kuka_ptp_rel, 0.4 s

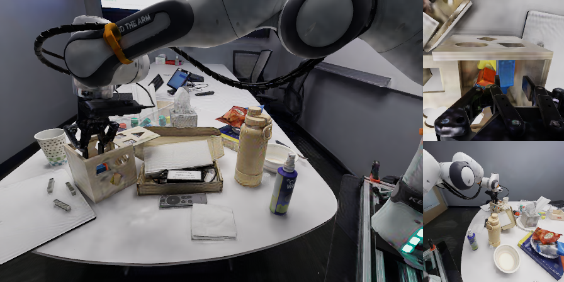R joints 21 58 -1 -57 8 124 20, 758 314 128, 10 16 -98, 5 99 16, 36. Camera 195 554 443, 50 -74 -45, -82 -57 5

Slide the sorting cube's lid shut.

PTP_REL {A1 2.87, A2 -6.76, A3 -5.17, A4 -7.31, A5 -4.63, A6 4.67, A7 2.02}
GRIP(35.4)
